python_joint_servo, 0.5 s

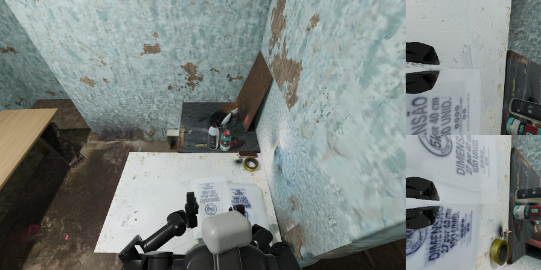R joints 21 -20 18 -139 -35 51 -38, 383 -138 107, 77 5 -64, 6 -100 0, 9. L joints -18 42 -50 -119 73 21 67, 466 136 107, 77 4 -64, 5 -100 0, 9. Camera -59 78 1353, 67 -3 -75, -5 -100 0
right.servo_j([0.362, -0.349, 0.310, -2.422, -0.607, 0.883, -0.664])
right.gripper.move(0.009)
left.servo_j([-0.306, 0.735, -0.869, -2.079, 1.277, 0.360, 1.167])
left.gripper.move(0.009)

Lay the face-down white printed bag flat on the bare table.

right.servo_j([0.317, -0.317, 0.383, -2.377, -0.570, 0.878, -0.683])
right.gripper.move(0.000)
left.servo_j([-0.270, 0.802, -0.841, -2.087, 1.286, 0.324, 1.124])
left.gripper.move(0.000)
